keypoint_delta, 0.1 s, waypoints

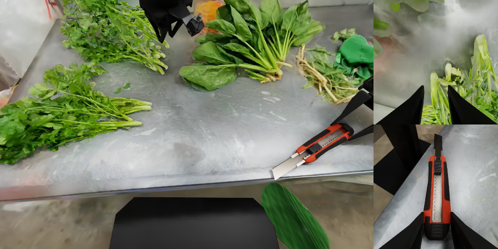R 321 298 162, -65 67 -36, -49 -1 87, 36. L -56 261 426, -14 98 16, -73 1 -68, 33. Base. Camera 318, 0 86 50, 100 0 0

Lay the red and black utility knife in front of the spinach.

R500500499497500505503500497 L501477496510504479519506484 B500500501
